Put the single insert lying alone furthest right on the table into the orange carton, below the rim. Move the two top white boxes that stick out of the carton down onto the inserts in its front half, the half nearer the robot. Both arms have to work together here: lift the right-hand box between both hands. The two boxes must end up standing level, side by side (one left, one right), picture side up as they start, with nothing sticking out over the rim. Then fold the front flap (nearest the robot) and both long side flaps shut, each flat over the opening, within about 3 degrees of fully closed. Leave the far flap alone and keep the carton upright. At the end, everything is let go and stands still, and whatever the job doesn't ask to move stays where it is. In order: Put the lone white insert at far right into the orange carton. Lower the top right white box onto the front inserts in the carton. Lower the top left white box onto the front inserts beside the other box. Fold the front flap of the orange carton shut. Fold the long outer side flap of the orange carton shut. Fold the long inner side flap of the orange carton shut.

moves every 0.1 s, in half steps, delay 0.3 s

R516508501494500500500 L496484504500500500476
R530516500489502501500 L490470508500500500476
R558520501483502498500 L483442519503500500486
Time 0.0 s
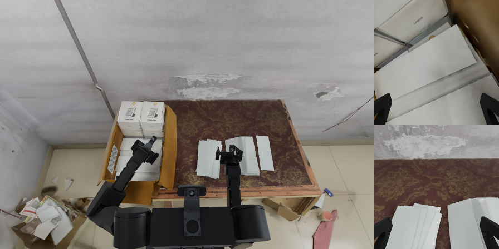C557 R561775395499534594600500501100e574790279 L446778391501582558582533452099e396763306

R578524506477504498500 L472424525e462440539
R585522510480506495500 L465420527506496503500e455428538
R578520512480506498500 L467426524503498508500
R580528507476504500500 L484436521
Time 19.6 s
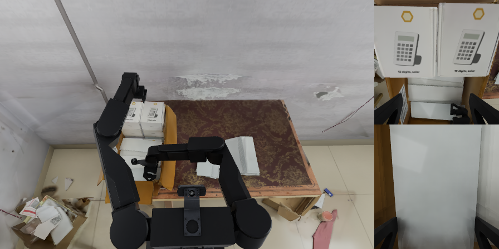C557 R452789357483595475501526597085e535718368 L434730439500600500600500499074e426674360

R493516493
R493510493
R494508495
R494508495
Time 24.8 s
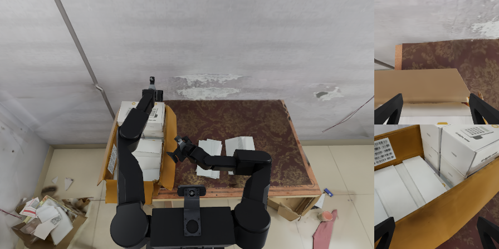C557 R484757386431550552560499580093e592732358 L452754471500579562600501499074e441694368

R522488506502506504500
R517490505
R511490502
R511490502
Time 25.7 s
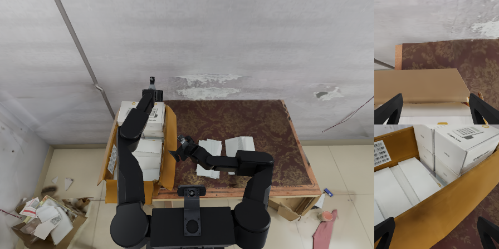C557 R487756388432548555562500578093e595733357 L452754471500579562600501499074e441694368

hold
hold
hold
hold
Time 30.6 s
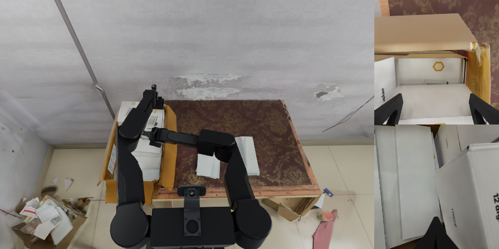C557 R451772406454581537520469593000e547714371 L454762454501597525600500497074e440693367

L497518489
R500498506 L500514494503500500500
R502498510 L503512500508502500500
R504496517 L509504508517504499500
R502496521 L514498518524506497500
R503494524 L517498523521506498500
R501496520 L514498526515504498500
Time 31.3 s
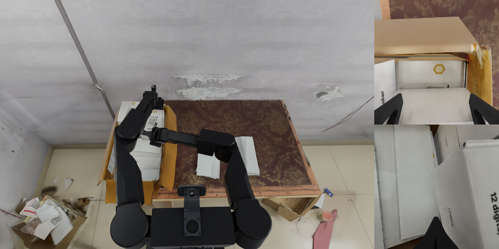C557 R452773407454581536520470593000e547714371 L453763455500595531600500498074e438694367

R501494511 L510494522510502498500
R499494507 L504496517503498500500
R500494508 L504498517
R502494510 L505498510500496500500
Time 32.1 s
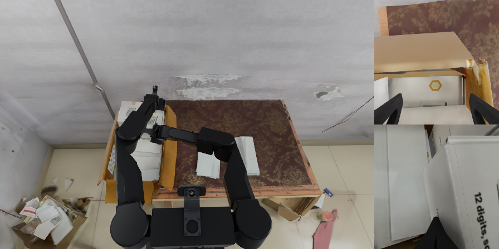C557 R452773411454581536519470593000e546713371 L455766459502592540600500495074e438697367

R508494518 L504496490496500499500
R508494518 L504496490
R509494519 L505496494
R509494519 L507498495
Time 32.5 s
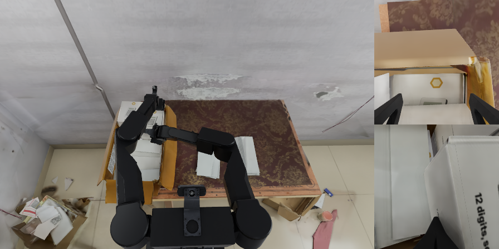C557 R452773410454582534517470594000e546713371 L454766458501592538600500496074e438696367

R509494519 L507498495
R509494519 L507498495
R509494519 L507498495
R509494519 L507496495
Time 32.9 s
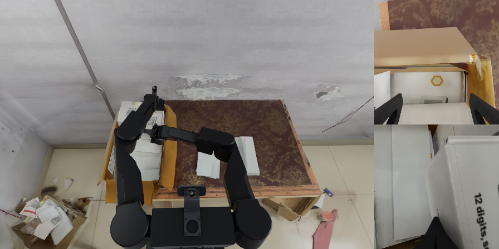C557 R452773410453582534518471594000e546713371 L454766457501592538600500497074e438696367

R509494519 L507498495
R509494519 L507498495
R509494519 L507498495
R509494519 L507498495
R509494519 L507498495
R509494519 L507498495
R509494514 L507498490493502499500
R509494508 L506500481489500501500
R508492494 L504504466477500501500
R510492482 L506508454470502500500
R512494478 L507510450467502500500
R520498478 L506512449465500500500
R520500478 L505512447465500500500
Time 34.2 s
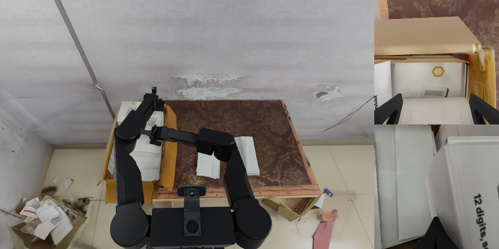C557 R450772406454582534518471594000e546714371 L454766452501597526600500497074e438695367

R521500476 L500512449468500503500
R521500476 L505510447470500503500
R523500478 L505508447470500503500
R521498476e527522497 L509504446473504503500
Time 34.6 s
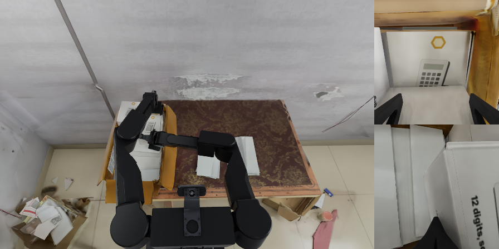C557 R450772398453582534518471594000e548715370 L453767442501600503600499498075e438694367

R520496478e524522497 L507500450477504501500
R517486481 L505492453483504501500
R515474484 L498482460489502501500
R512466487 L498472463494504500500
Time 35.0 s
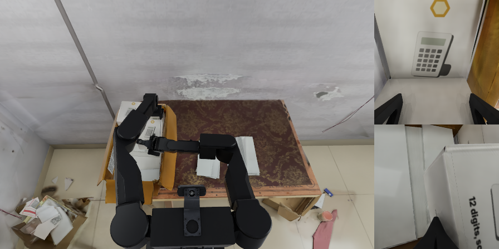C557 R450772390455582535517470594000e549717370 L454768433500599485600499498075e437694367

R515464492 L500464467497504500500
R514460496503504503500 L501462469
R515460498503504503500 L499460472497504500500
R513458501506504503500 L499460475e481458488
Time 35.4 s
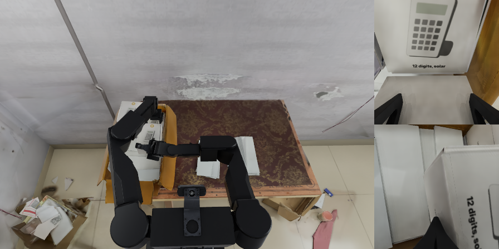C557 R450769383454582533517471594000e549718370 L453767425501598480600499499075e432691365

R511456502506504503500 L496462478e482458487
R510454504504504504500e514492502 L495462479
R509456502504504504500e513494501 L495466479
R506464505504504504500 L495472482
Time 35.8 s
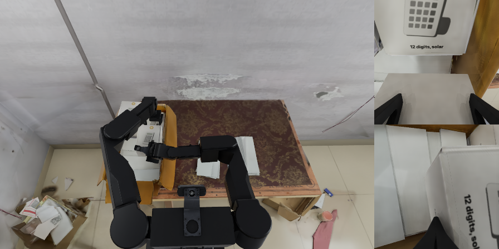C557 R451765378455583533517471594000e550717370 L454762420501598478600499498075e427686363

R509474508504504504500 L495480485497502503500
R506476514504504504500 L498486490
R506478517504504504500 L498486496
R508480521503504503500 L500488497
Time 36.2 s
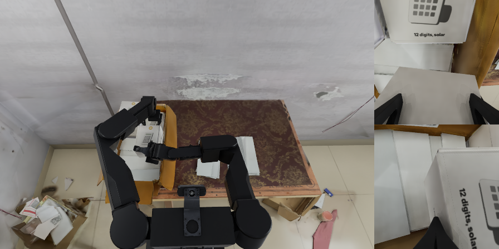C557 R451761376455583533517471594000e550717370 L453758418501598479600499498075e424682361

R508480521503504503500 L500488497
R508482521503504503500 L500488497
R508482521503506503500 L500486497
R508482521503506503500 L500486497
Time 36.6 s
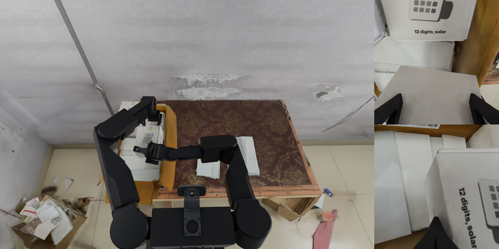C557 R451761375454582533517471594000e550717370 L453758417500598478600499498075e424682361

R508482521503504503500 L500486497
R508482521503504503500 L500488497
R508482521504506501500 L500488497
R508482521504506501500 L500488497
R507482522504504504500 L500488497
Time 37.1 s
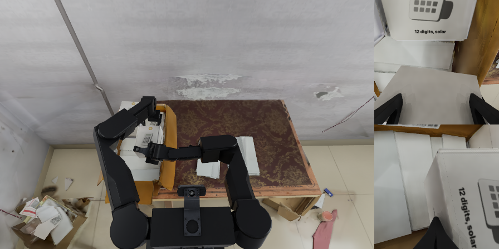C557 R451761375454582533517471594000e550717370 L453758417500598478600500498075e424682361

R505482521504504504500 L499488499
R508482521504504504500 L500488497
R508482521504504501500 L501486499
R508482521504504501500 L501488499
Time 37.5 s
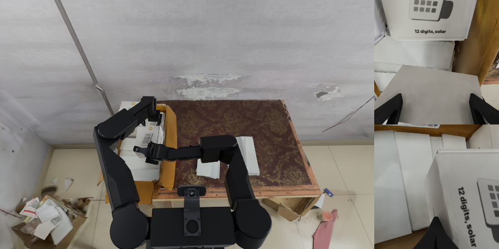C557 R451761375454583533517471594000e549717370 L453758417500598478600500498075e424682361

R504482520504504504500 L497488497
R498484520504504504500 L491488498
R490488518504504501500 L481492494
R481490512504506501500 L474496490
R481502509504506501500 L472506486
R486516506 L478514483497502500500
R496536507 L488526481
R500548503 L490542478
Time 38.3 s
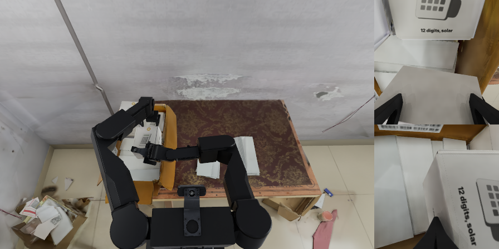C557 R447760374453582534517470594000e546718370 L449759416500598478600500499075e421682360

R501556501 L493554475496502502500
R501560501 L495556476496502502500
R503556506 L496552480
R505552507e504544487 L498550482
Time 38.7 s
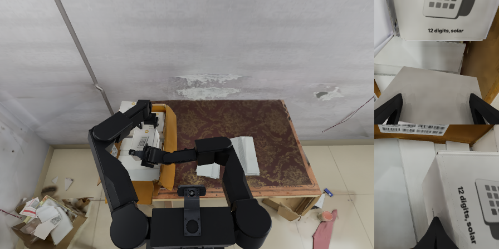C557 R445766372453581535517470594000e543721369 L447766414501598479600499498075e419685360

R506544508e505540488 L498544485
R506538511 L498540487
R505526515 L498534493
R507524519 L496530496
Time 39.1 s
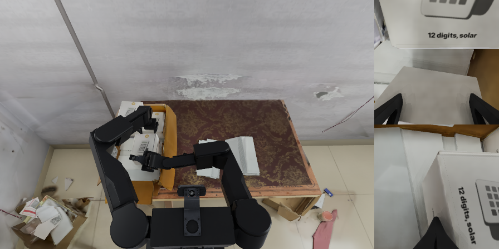C557 R444776371454582535517470594000e542727367 L446775412501598479600499498075e418690360

R508518518 L498522496
R511514515 L500516497
R511512512 L500512500
R509512505 L501508501
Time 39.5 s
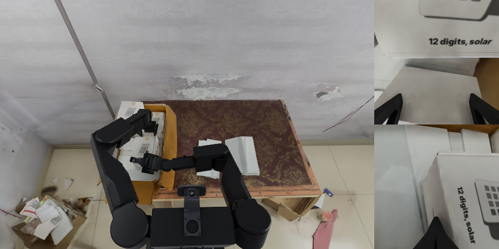C557 R443780370453581534517471594000e542730366 L446779412501598478600499499075e418693361

R507508498 L502502504
R504506493 L499498507
R502506489 L499496507
R501504484e504520493 L500494508
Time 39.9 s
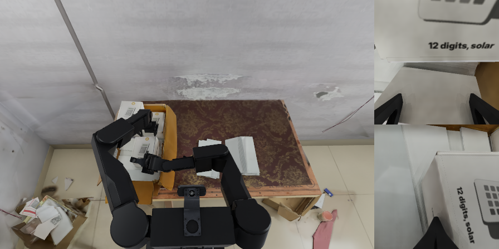C557 R444780370454581535519470593000e542731366 L446780412501597478600499499075e419694361

R502504480e504522493 L501492511
R501504482 L499494510
R499502483 L501494511
R499504483 L501494511
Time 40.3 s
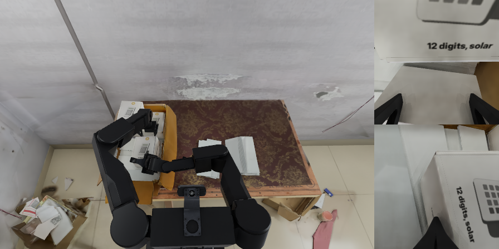C557 R444780371455581538520468593000e541731365 L446779412501597476600498498075e419694361

R501504482 L501492511
R501504482 L501492511
R501504482 L501492511
R499506486 L501492511
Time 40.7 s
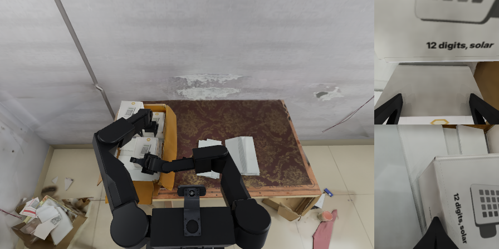C557 R444780371455581538521468592000e542732365 L446780412501597475600499498075e420694361

R501504487 L499492510
R501502493 L499492507
L499494507
L499496504
L499496501
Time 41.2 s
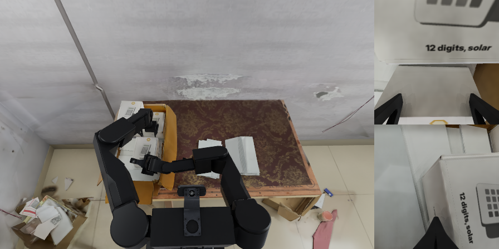C557 R444780369455581537520469593000e542733365 L446780413500597476600499498075e420694362

L499498501
hold
R503486500 L500488500501500501460
R501472499 L500480500501500501460
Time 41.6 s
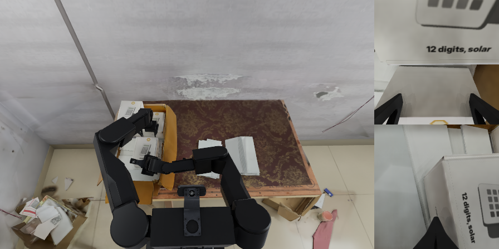C557 R444780369455581537520469593000e542733365 L446780413500597476600499498075e421694362

R503442497500500503500 L504458490508502500460
R506418500 L509444478515502498460
R525412514504504514500 L522446458519504493476
R542426525504510520500 L537456444521504489494
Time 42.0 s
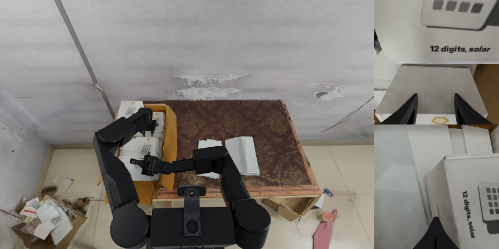C557 R445778367455582536521471593000e543732365 L446777414499598478600501499024e418691360

R541464521501508511500 L542476451509508490500e453498474
R542478519501508514500 L549488452504510490500e467514483
R548476522501512523500 L552496458508502485500
R564486525497514521500 L550510442502504486500
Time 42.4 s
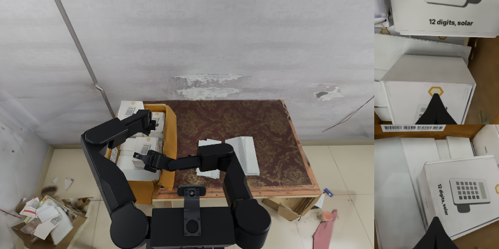C557 R451766370451578538528473592000e551731367 L449769407500600492600500498000e411686356

R566494525495514520500 L548512441501506487500
R561484523497512524500 L551508447502504486500
R559486521498512523500e575538471 L549506449502504486500e475544488
R564490525497514521500e573538467 L536514454499504489500e475550488
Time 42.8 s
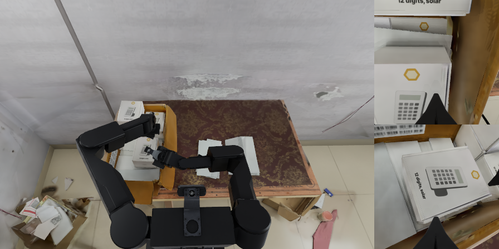C557 R461762375443570543540478589000e564735365 L457768402506600498600494499000e406689353

R559488524497514524500 L529520459498502487500
R559486524498512520500 L521518465498502490500
R553488521495510517500 L513510477500502492500
R542490516497510516500 L508510483
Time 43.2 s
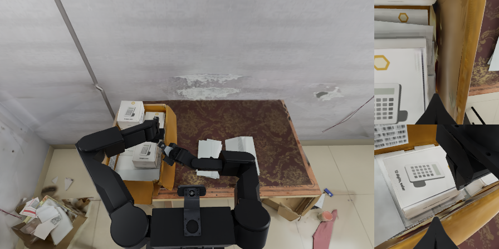C557 R473759381436559548551486585000e578741359 L464770396512599501599488497000e403694352

R536492514499508513500 L503508484
R527496509499506510500 L503508484
R523496510498506509500 L502506486e488522492
R514498505497502506500 L502506486e488524492
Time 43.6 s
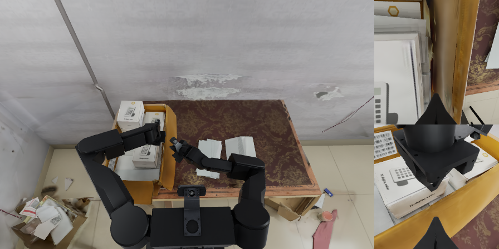C557 R482756385433552552558493581000e588744354 L465771394514599501599486496000e402697352

R513498504499502504500 L504506487
R514498505499504504500e512512487 L504504487
R514498505497504506500e512514484 L502500491
R514500505497502506500 L502500491
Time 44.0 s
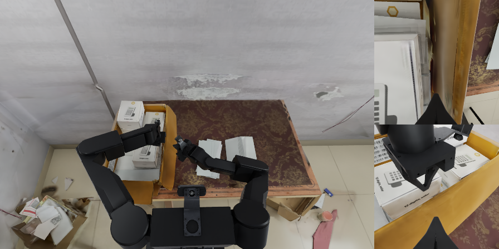C557 R485755386432549554561496579000e592745351 L465772394514599502599486496000e402699351

R513498506499502504500 L500502492
R510500504 L501502493
L501502496
hold
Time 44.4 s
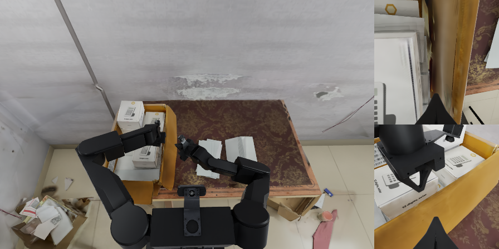C557 R488755388432547555562499578000e594747349 L465772393515599502599485496000e401699351

hold
L500506497
L499510499
L499520499
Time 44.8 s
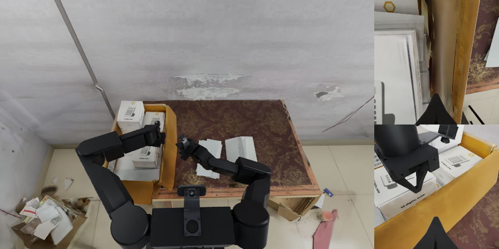C557 R488755388431547555563500578000e595747349 L465772393516599501599484496000e401700351

L497526500
L489530501499500504500
L482530502498500509500
L464526507499498516500
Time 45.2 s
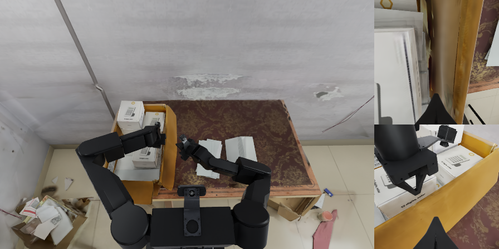C557 R488755388431547555563500578000e595747349 L466775391516599500599484496000e401701351

L452526508501498520500
L442520507501498523500
L432516509501496523500
L419508515504496520500
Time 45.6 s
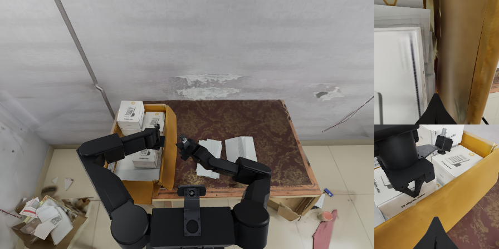C557 R488755388431547555563500578000e595747349 L462780391510599499599490495000e401702351

L409504517504496517500
L407504513502494515500e468492473
L417504514502494513500e472496477
L441504511502494507500
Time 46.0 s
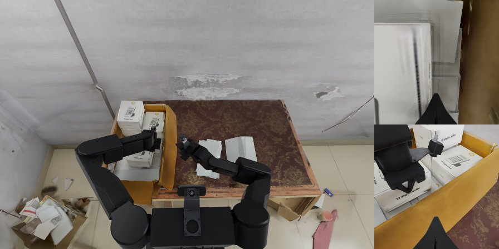C557 R488755388431547555563500578000e595747349 L451783390500600499600500493000e399701349

L451506509502496507500
L454508507500498508500
L451506507500496508500
L455504508502494507500
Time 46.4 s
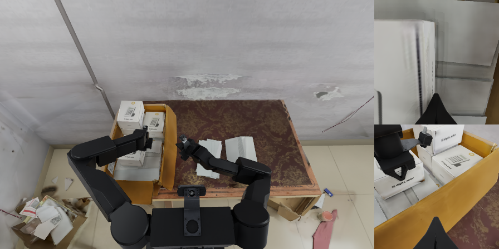C557 R488755388431547555563500578000e595747349 L441783392495600500600505494000e395700346

L462502509502496507500
L468502509502496507500
L468502509502496507500
L465502509502496507500
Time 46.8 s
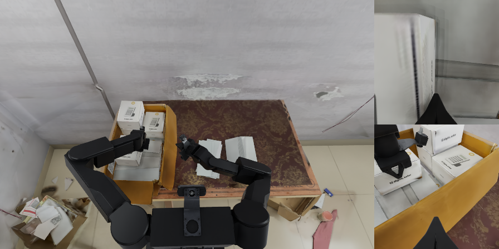C557 R488755388431547555563500578000e595747349 L436784391493600500600507495000e393699344

L461502510502496507500
L467500510500496506500
L474498508502496504500
L479496511503496506500
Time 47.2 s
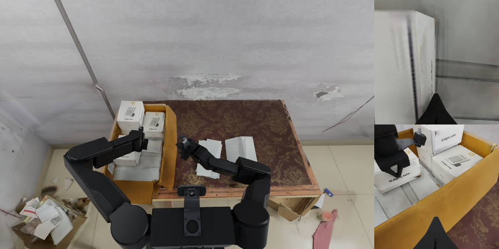C557 R488755388431547555563500578000e595747349 L434785391492600500600508495000e393699344

L481496509
L482496508
L483496509
L485496508
